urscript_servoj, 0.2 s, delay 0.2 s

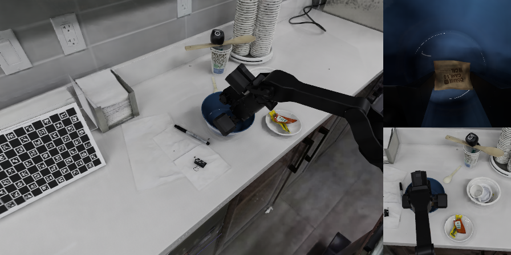R joints 13 139 132 -55 4 7, 569 115 23, 46 3 -89, 7 -100 1, 52. Camera 210 570 605, 53 -43 -74, -62 -78 1
servoj([0.2205, 2.4293, 2.3005, -0.9651, 0.0724, 0.1291])
rq_move(99)

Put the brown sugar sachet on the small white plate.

servoj([0.2171, 2.4380, 2.3237, -0.9675, 0.0720, 0.1252])
rq_move(119)
